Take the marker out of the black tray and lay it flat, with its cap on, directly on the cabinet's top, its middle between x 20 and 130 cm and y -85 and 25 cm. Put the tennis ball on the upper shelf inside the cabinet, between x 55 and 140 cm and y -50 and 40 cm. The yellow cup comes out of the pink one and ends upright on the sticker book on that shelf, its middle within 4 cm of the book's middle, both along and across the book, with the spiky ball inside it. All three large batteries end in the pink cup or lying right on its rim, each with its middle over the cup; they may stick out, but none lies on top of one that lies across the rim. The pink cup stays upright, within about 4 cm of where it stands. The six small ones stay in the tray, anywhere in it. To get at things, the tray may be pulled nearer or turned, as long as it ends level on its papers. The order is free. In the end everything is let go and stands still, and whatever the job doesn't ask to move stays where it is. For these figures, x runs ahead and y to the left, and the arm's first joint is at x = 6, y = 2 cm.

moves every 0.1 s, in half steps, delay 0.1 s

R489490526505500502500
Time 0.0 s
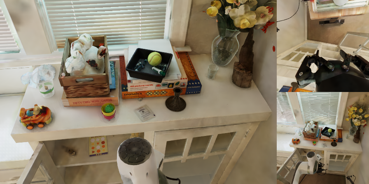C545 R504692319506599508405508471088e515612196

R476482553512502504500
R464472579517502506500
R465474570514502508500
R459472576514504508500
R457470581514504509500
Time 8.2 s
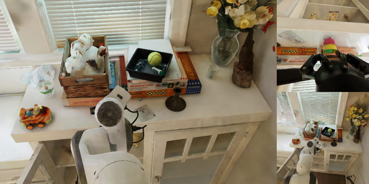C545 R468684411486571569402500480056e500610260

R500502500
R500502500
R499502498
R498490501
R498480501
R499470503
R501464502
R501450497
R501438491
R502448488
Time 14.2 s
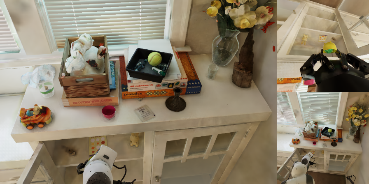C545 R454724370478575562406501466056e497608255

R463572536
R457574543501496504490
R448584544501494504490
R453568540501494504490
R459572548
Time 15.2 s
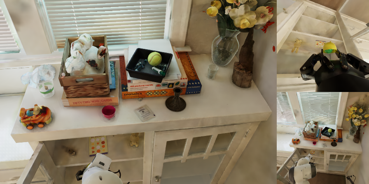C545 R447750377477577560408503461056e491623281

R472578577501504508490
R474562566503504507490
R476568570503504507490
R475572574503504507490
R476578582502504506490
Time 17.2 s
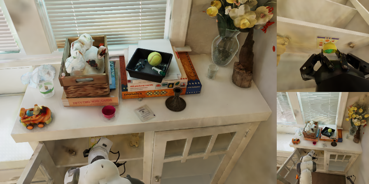C545 R442779421479571567405503468056e482665305

R488524556500510504490
R488522546498508507490
R488524539498508507490
R490526534498508507490
R496528534498508505490
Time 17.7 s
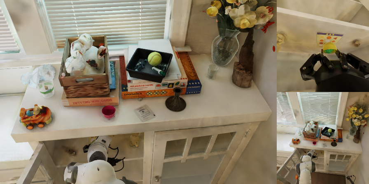C545 R441780428481571568405503470056e479670306

R496526527498508505490
R494528524497506508490
R493532520497506508490
R496532517497506508490
R496532517496506506490
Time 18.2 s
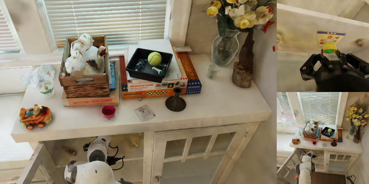C545 R441782431481571568405503470056e477674306

R497528514496506506490
R496522512496506506490
R497520510498506507490
R497518510498506507490
R499518509497506508490
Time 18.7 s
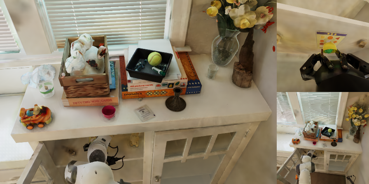C545 R441783432481571568405503470056e477676306

R499518509497506508490
R498516507498504505490
R500512506
R501508504
R501502504
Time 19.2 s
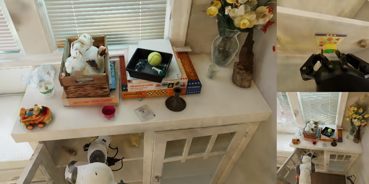C545 R440785432481571568404500473056e477678306

hold
hold
hold
hold
hold
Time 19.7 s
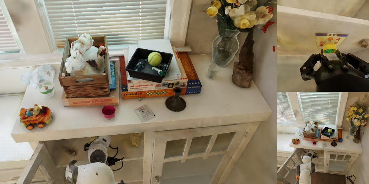C545 R440785433481571568404500473056e477679306

hold
hold
hold
hold
R501500497498500501514
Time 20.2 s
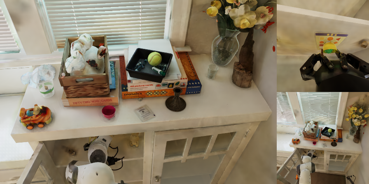C545 R440785433481571568404500473056e477679307

R501500497498500501514
R501500497500500500514
R500498496500500500508
R499498496
R499498496
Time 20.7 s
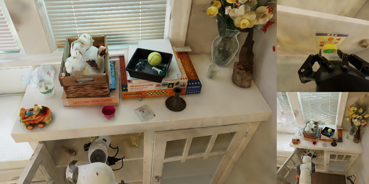C545 R441786433481571568404500473070e477679307

R499498496
R499498496
R499498496
R497496499
R497496499
R497494499
R497496499
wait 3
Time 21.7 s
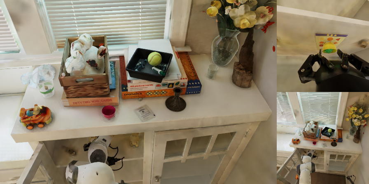C545 R440785433481571568404500473070e477678307

hold
R504490473500498500500
R504480445500494500500
R506480439500494500500
R510474423497492497500
R516470414494492496500
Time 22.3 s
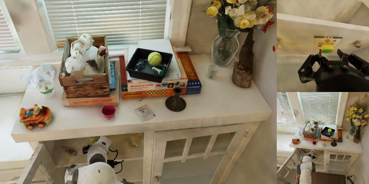C545 R440784427479570569404499472070e479674306

R516470410494490496500
R516468404491490495500
R518468398491490493500
R519468396491492493500
R518472420493492494500
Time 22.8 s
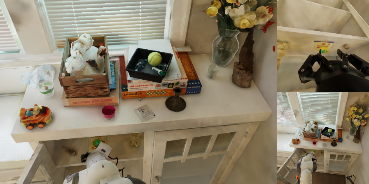C545 R440779412477572566405499469070e483660304

R518456409491492493500
R521438399491492493500
R520410391489492494500
R519386389489492494500
R522370392489494494500
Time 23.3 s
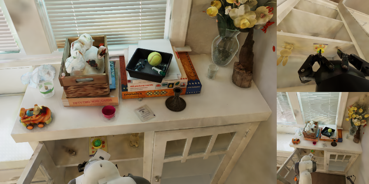C545 R441771395476575561406499465070e485645297

R526362395486496492500
R536360406486498492500
R542354415486500492500
R556352435489502494493
R569350451491504493493
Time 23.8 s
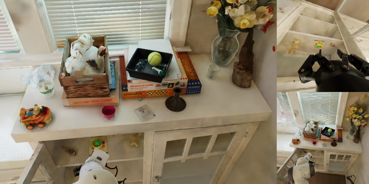C545 R444747379477579557407500463069e489622278

R577356472492506497495
R556392484493504498500
R549400494494504502500
R533430498496504500500
R548420507496506500500
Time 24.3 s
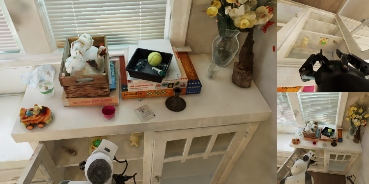C545 R457726374481581556406502466062e495609256

R565402513495510498500
R583378521495514498500
R595358527497516499500
R597346533499516498500
R572382530499510498500
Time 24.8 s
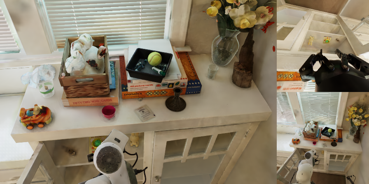C545 R468710374485583554404501471062e507605245

R572386530499510496500
R574386531498510494500
R587372537499512492500
R598356541499512492494
R574386535500508494494
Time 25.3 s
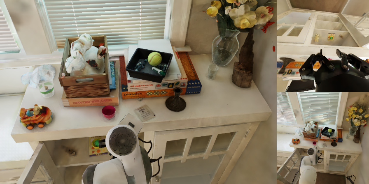C545 R482692377489583554402501478062e515604234

R574384535500508494495
R578386545499504492500
R589374557498502490500
R593366579498498490500
R568396568497498493500
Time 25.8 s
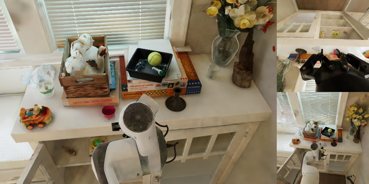C545 R496673381493584554401503484056e518605230

R562402581497494493500
R553410602496490491493
R556406626496486491493
R539424611496488491495
R529432611497486488500
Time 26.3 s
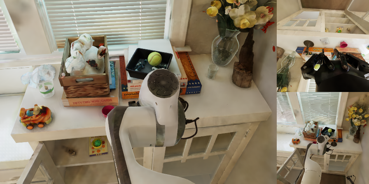C545 R509658391494584553402504482049e516605237

R519440609497484488500
R519438613498482490500
R515446597498484490500
R516444601500484489493
R518444605499482487493
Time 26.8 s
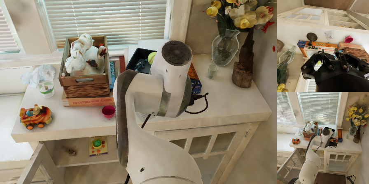C545 R515651404493586551403505477048e508607252

R519442609499482487495
R514450596499484487500
R508456591499484487500
R499462584500484489500
R495464579501482491500
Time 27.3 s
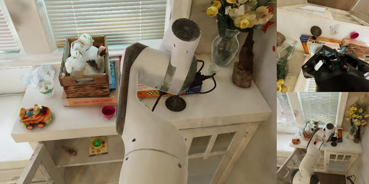C545 R521644415493586550404508472042e503613267

R492468572501484491500
R489474565501484491500
R483478556502484493500
R479482551502484493500
R480484547502484495500
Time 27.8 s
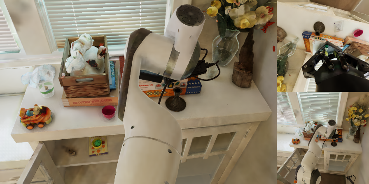C545 R524640422493587549405510470042e503620278

R479484545502484495500
R478484543502484495500
R476488537502486495500
R474492532502486495500
R470496529502486495500
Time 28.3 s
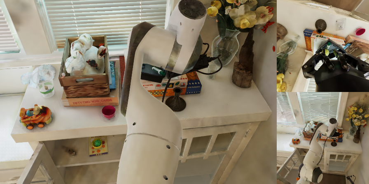C545 R526638426494587549406511468042e505624284

R468498523501486497500
R468498521501486497500
R469498519502486499500
R475494518503488497500
R481486516505492496500
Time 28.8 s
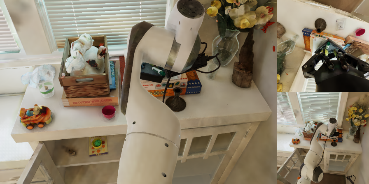C545 R524640427492588548407511465042e506627287

R487476510506496498500
R490472502
R495478498
R499488496
R500498496
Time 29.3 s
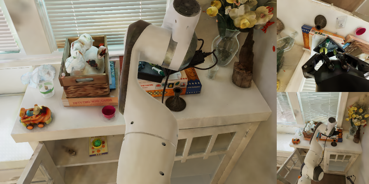C545 R522638429492587549408513463042e506629289

R500502496
R500502496
R500502496
R499502496
R499502496
R499502496
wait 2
R497498497
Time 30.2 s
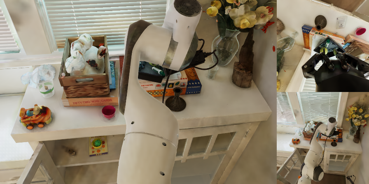C545 R523638429492587549408513463042e506629289

R496498500
R496498500
hold
hold
hold
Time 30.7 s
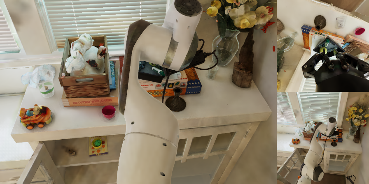C545 R522638429492587549408512463042e506628288

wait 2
R501516514499500498493
R499532526499500498493
R499548537501498497488
R501558547501498497493
R505558550503500497495
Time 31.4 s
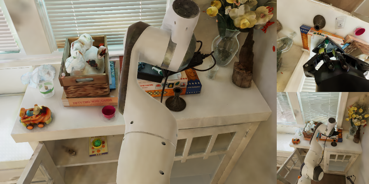C545 R521641430491587548408511462030e505629289

R506554547
R506548543
R505544539
R505540535
R505536530
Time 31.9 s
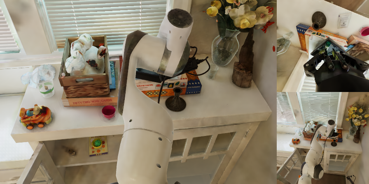C545 R520651436492587548408512463028e505632292

R507530528
R507520523
R507518523
R506518521
R505520524
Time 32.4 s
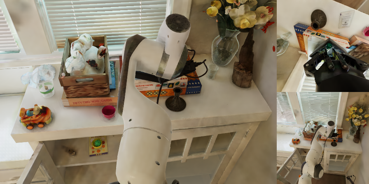C545 R520655438492587548408512463028e504634293

R505522524
R505522524
R508516520
R509512518
R509508518
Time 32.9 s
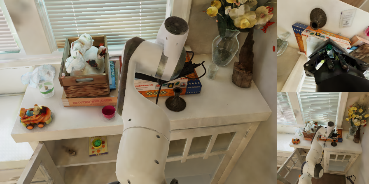C545 R519658439492587548408512463028e504635294

R508506516
R508504516
R508504516
R508504514
R507502512
R504500509
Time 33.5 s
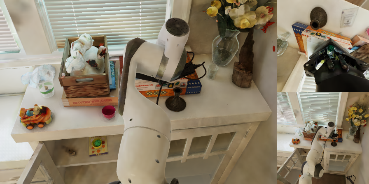C545 R520659440492587549408512463028e504635294

R500496506
R499496503
hold
hold
R500500496
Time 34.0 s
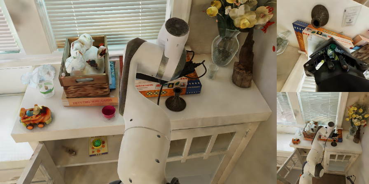C545 R520658442492586550408514462028e505637296

R500502496
R500502496
R500502496
R499502496
R499502496
R499502496498500501472
R499502496498500501472
R499502496498500501475
R499500498498500501482
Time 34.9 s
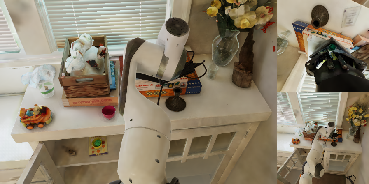C545 R520658442492586550408513462017e505637296

R499500498498500501482
R499500498500500500482
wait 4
R500480489
R499458477503504501490
R504424449510514503490
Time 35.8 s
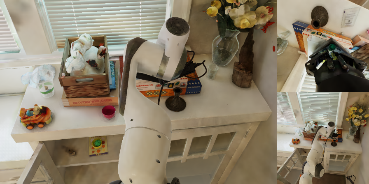C545 R520658441492587549408513462017e505636294

R510396421515526505490
R540414416517534506490
R564446417516534509490
R585486428513534512490
R600516443513534510490
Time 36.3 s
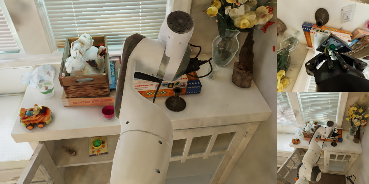C545 R525642434498580560404515476017e502624283

R602526453512532508490
R596524460514532508490
R569514467510524505490
R567510467510524505490
R570508470513524506490
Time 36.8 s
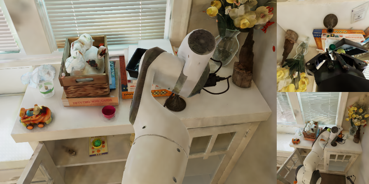C545 R544645430505575566401512494017e504618275

R583508472515528505490
R567508474512524504490
R567520478513522506490
R565532485513522506490
R574542490516524507490
